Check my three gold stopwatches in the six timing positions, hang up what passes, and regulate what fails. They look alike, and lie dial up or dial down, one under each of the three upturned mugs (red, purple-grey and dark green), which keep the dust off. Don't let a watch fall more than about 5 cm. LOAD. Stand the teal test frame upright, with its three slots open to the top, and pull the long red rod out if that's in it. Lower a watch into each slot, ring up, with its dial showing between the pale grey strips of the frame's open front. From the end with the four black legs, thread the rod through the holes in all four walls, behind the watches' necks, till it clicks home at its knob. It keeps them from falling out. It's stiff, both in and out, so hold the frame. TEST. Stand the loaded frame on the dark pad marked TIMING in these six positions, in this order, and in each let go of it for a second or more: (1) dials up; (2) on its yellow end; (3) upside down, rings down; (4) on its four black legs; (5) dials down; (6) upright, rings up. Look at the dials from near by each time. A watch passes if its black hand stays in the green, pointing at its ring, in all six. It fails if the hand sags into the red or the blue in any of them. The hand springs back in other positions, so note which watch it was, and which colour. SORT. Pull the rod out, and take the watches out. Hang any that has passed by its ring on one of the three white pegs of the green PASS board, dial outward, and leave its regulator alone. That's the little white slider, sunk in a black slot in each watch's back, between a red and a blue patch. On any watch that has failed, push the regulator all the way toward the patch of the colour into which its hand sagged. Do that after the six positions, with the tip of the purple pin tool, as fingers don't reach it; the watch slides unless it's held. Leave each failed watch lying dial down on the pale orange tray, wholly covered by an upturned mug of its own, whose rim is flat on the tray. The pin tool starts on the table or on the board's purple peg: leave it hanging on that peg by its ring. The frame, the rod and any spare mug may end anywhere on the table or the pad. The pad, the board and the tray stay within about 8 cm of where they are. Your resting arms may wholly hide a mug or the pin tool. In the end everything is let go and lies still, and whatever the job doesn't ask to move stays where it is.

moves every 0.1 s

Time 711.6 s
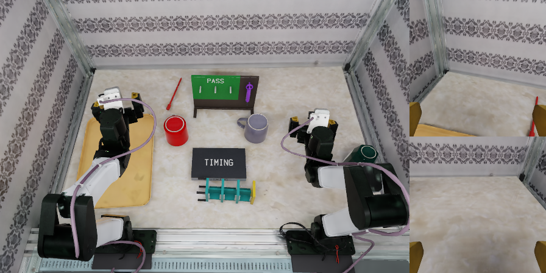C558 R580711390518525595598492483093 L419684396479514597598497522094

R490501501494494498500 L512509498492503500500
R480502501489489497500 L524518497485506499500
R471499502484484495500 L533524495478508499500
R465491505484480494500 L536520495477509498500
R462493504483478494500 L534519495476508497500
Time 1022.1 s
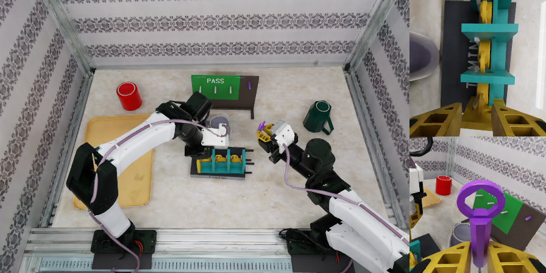C558 R530682361433508573570475567012 L490709360533594508498509400024

R487500455509470492490
R487502455509470493490
R486501456510470493490
R486500457511470494490
R485499458511470494490
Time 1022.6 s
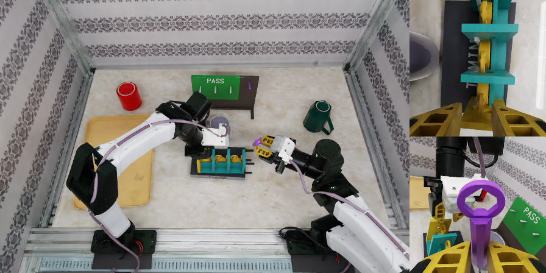C558 R526681350414508551545464582012 L490709360533594508498509400024

R485495459512470495490
R486493460512470495490
R487488462513471496490
R492491472510479497490
R493494473509481497490
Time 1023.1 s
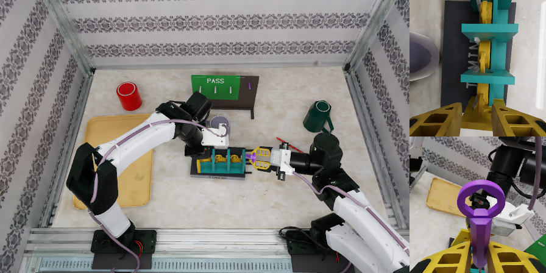C558 R521680338402509520513450586012 L490709360534594508498509400024

R493495474508482497490
R493495475507482497490
R495495478505486498490
R496497479504487499490
R497498480504488499490
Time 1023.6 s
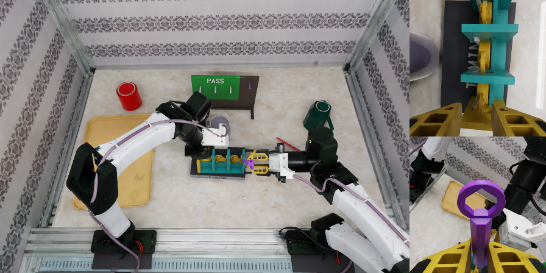C558 R518679334401513505498445583012 L490709360534594508498509400024

R496496480504488499490
R496494480504488499490
R497495479504488499490
R498496480503489499490
R499497483502491499490
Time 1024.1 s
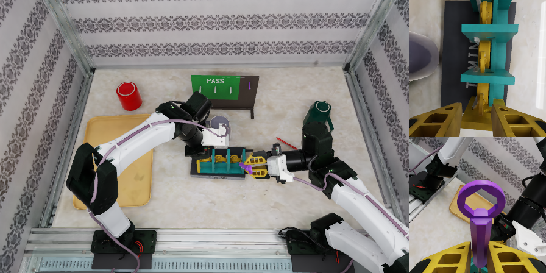C558 R517679331401515496488441579012 L490709360534594508498509400024

R500498485500494500490
R501498487500495500490
R501497488499496501490
R501497488499496501490
R501497489499496501490
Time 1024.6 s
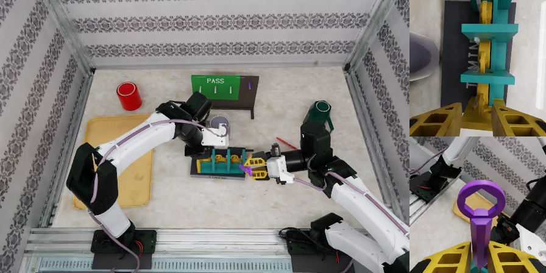C558 R516679330401515493485440579012 L490709360534594508498509400024

R501497490499497501490
R502497493
R501498496
hold
hold
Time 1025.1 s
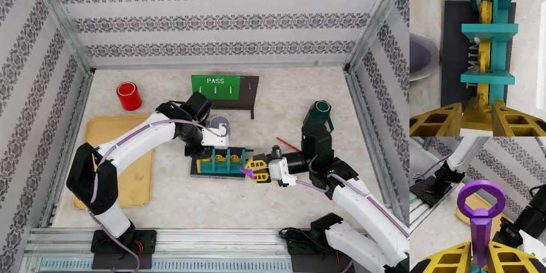C558 R517678328401514490484440579012 L490709360534594508498509400024

hold
L500506499498500501500
L500511499497500503500
L500516499496501504500
L500520499495501505500
L499519499495501504500
L499516499496501504500
L499514499497501503500
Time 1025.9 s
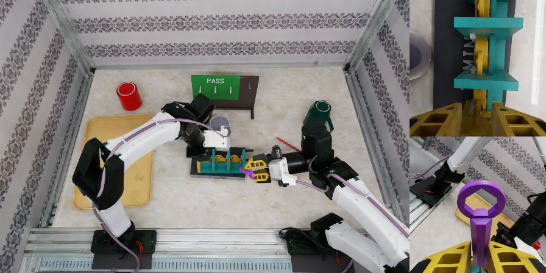C558 R517678328401514490484440579012 L490714360530595504498505400024

L499514499497501503500
L499513499497501503500
L499514499497502503500
L499514499497502503500
L499512499498502503500
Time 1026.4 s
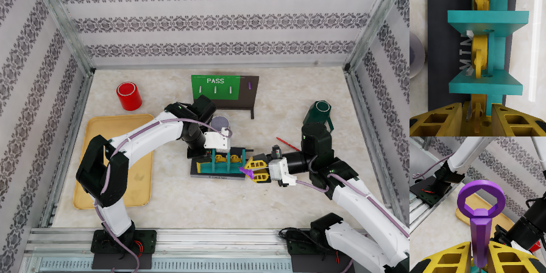C558 R517678328401514490484440579012 L490717360528596501497502400024

L499509499498501502500
L499507499
L499507499
L499507499
L499507499
L499506499
L499504500
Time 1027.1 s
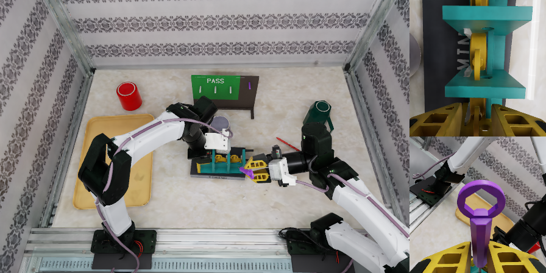C558 R517678328401514490484440579012 L490718360527596500496501400024

L500502500
hold
hold
hold
L500500500500500500476
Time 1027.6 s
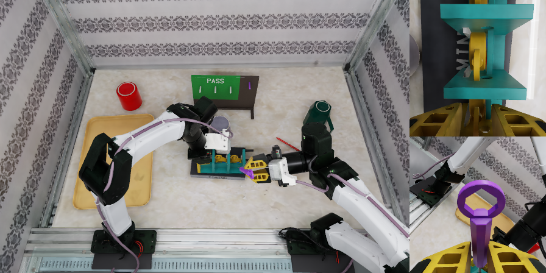C558 R517678328402514490484441579012 L490719360527596500496501400016

L500500500500500500476
L500500500500500500493
hold
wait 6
R492500490500500501490 L499492499502500499497
R483500479500499503490 L499484499504499497497
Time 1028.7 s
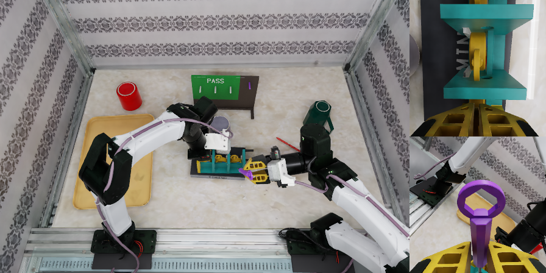C558 R516679327402515490483441579012 L490719360527596500496501400004

R476498470500499505490 L498476498505499495497
R474491471501502507490 L498468498507498494497
R482487487502505507490 L497470498506498494497
R481486490501507507490 L498467498504498497497
R478487489501508508490 L498466499501499499497
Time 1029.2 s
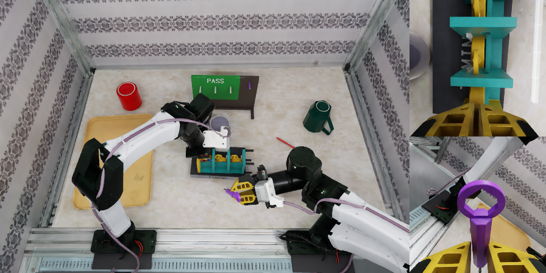C558 R506681312402511483479444580012 L490712360530595504496505400004

R478495492502507505490 L499460500498500502497
R482500505503508503490 L499458500495500505497
R488499518504510502490 L497468492490497502497
R492500518503508501490 L493479482486494498497
R496495512504505502490 L489489471481491495497
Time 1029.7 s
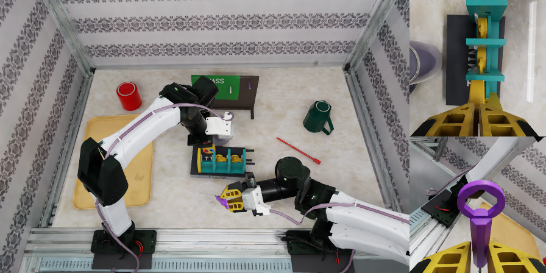C558 R500685310402513485480445581012 L493698359531595499496500400004

R498491508504504504490 L492488471479488492497
R499490506504503504490 L493485473478485489497
R499490506504503504490 L494484472478484488497
R499491506504502503490 L495484469478484487497
R499491505504502503490 L496484468477484487497
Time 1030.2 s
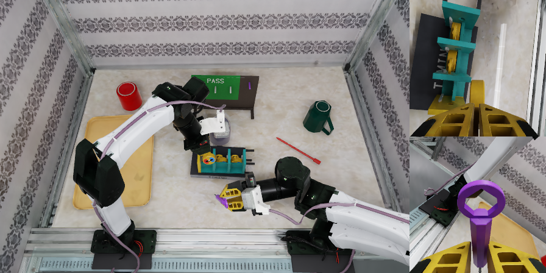C558 R500685311402513487482445581012 L492696352543589482508476403004

R499491504504502503490 L497485469477484487497
R499492503503501503490 L497486471477484486497
R499493502503501502490 L498488471477484486497
R500494501 L500488473478484485497
R500495501 L502489476480484484497
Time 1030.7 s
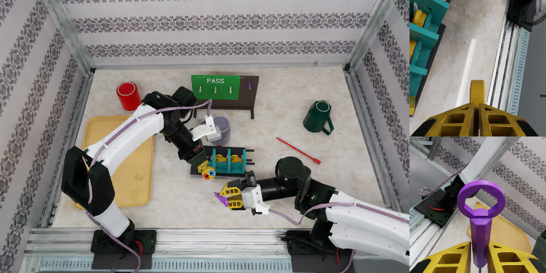C558 R500684312401512488484443580012 L490696341557575467519449416004

R500495500 L504490479480484484497
R500496500 L504491482482485484497
R500496500 L505491485484486485497
R500497500 L504491488487488487497
R500498500 L504489494491491489497
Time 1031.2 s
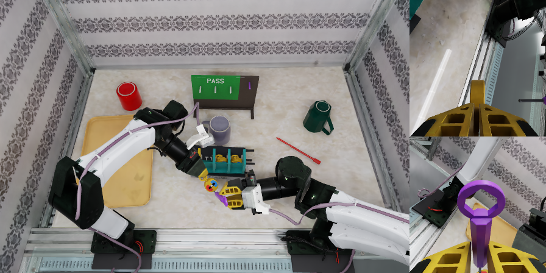C558 R500683312401511489484442580012 L490697333570561462524430433004

L503489496493492490497
L502491495493492490497
L500493492492492490497
L500493491491492490497
L501492494493493491497
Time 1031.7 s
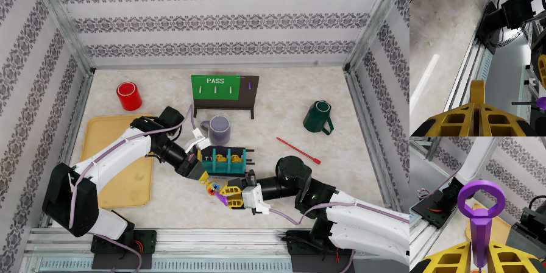C558 R500682312401511489485441579012 L491697330576552462524422442004

L501491497495495493497
L501491500498496494497
L500491500499497494497
L499492499500497495497
L499493498500498496497
